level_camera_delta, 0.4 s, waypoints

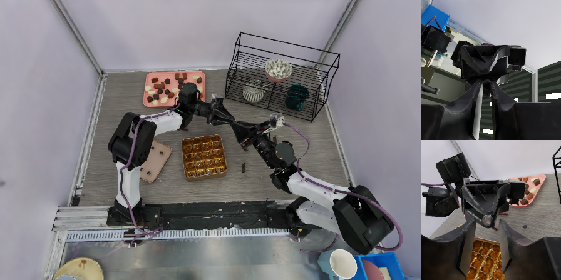R 91 705 421, -54 -17 83, 68 49 55, 31. L 70 717 446, 97 5 -24, 17 -83 53, 12. Camera 939, -1 89 45, 100 1 0

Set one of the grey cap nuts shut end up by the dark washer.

R500496502503502501499 L500500500500500500488
